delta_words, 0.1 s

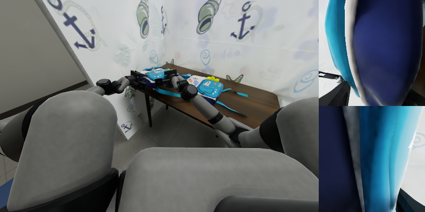R 48 312 563, -35 40 85, -16 -92 37, 51. L -94 308 542, 68 28 67, -19 96 -22, 49. Base. Camera 426, 0 72 69, 100 0 0

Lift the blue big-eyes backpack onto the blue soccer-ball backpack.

R right 15 up 34 near 1 tipleft 1 close 40 L right 15 up 36 near 2 tipaway 1 ccw 1 close 41 B500500501
